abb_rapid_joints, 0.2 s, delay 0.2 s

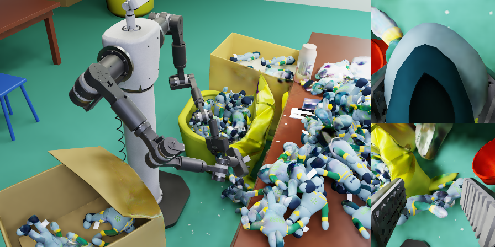R joints -41 80 9 -45 122 29 -39, 599 -19 490, 24 77 -59, 60 -59 -53, 46. L joints -91 -82 150 -86 6 58 49, 434 155 327, 33 -23 -91, -86 33 -39, 45. Camera 824 -1538 1767, -28 78 -56, 94 34 0
T_ROB_R: MoveAbsJ [-41.0,80.4,8.8,-45.4,121.8,29.3,-39.3], vmax, fine, tool0;
T_ROB_R: g_MoveTo 45.9;
T_ROB_L: MoveAbsJ [-90.7,-82.1,149.5,-85.7,6.2,57.8,49.2], vmax, fine, tool0;
T_ROB_L: g_MoveTo 45.1;

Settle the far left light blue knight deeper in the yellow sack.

T_ROB_R: g_MoveTo 44.0;
T_ROB_L: MoveAbsJ [-90.7,-83.3,149.1,-85.6,4.5,60.0,57.7], vmax, fine, tool0;
T_ROB_L: g_MoveTo 0.0;
